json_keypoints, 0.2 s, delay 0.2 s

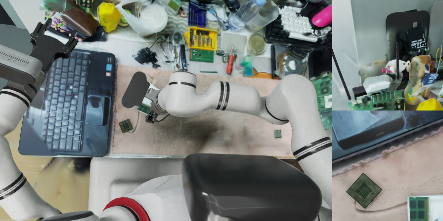R 248 49 36, 0 1 -100, 93 -36 -1, 42. L 410 314 215, 89 -28 -36, -32 -94 -6, 55. Camera 133 201 858, 14 -24 -96, 2 -97 24
{"right": {"points": [248.0, 47.7, 156.3, 218.8, 60.2, 36.5, 276.7, 37.7, 36.1]}, "left": {"points": [302.6, 347.2, 257.4, 397.5, 278.2, 212.2, 421.6, 348.9, 216.9]}}

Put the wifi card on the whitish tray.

{"right": {"points": [242.7, -5.0, 171.9, 211.1, 11.3, 52.0, 273.7, -21.2, 51.8]}, "left": {"points": [286.8, 328.2, 249.8, 370.6, 257.6, 188.5, 400.5, 324.6, 196.7]}}
